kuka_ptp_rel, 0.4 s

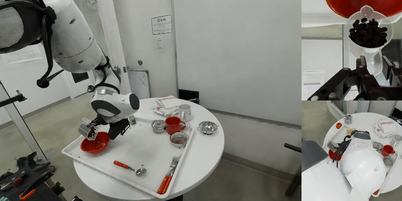R joints -47 44 41 -125 40 129 -140, 473 152 172, -14 88 -46, -99 -14 3, 26. Camera 136 -516 578, 72 54 -43, 54 -83 -14

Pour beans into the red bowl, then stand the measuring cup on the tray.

PTP_REL {A1 17.93, A2 -15.29, A3 -1.75, A4 -6.34, A5 -8.92, A6 13.93, A7 24.77}
GRIP(0.2)
